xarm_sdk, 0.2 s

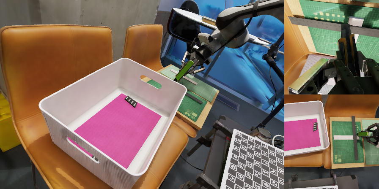R 613 -302 118, 21 63 -75, -97 3 -24, 32. Camera 455 442 440, 33 -73 -60, -77 -57 27
arm.set_servo_cartesian([612.7, -301.7, 118.3, -162.1, 38.2, -80.6])
arm.set_gripper_position(325)

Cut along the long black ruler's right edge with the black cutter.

arm.set_servo_cartesian([614.3, -300.5, 119.3, -161.7, 38.4, -80.5])
arm.set_gripper_position(0)
